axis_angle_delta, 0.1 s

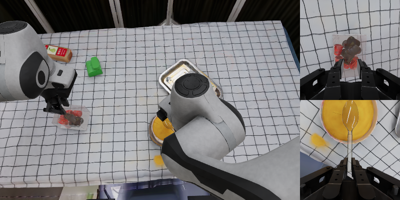R 280 -119 111, -15 -11 -98, 64 -77 -2, 7. L 405 310 131, -21 2 -98, -97 12 21, 28. Camera 158 4 779, 38 -1 -93, -3 -100 0

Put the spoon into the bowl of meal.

right position: 0.3 0.5 -0.9; rotation: -0.57 -0.42 -0.71 1.4; gripper: 0.0
left position: 0.0 0.0 0.0; gripper: 2.8
